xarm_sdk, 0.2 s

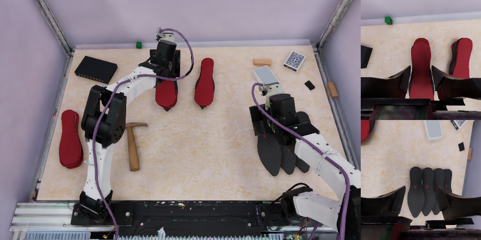R 296 -268 111, 72 -4 -69, 13 -97 20, 88. L 546 104 101, 79 -2 -61, -4 -100 -2, 62. Camera -165 15 956, 49 3 -87, 1 -100 -3
right.set_servo_cartesian([296.3, -268.0, 110.7, 164.0, -44.3, 19.0])
right.set_gripper_position(850)
left.set_servo_cartesian([546.3, 103.9, 100.6, -178.6, -52.1, -3.2])
left.set_gripper_position(600)

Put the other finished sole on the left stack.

right.set_servo_cartesian([296.4, -268.1, 110.7, 163.9, -44.3, 19.0])
left.set_servo_cartesian([562.7, 100.3, 125.3, -180.4, -56.9, -2.6])
left.set_gripper_position(292)
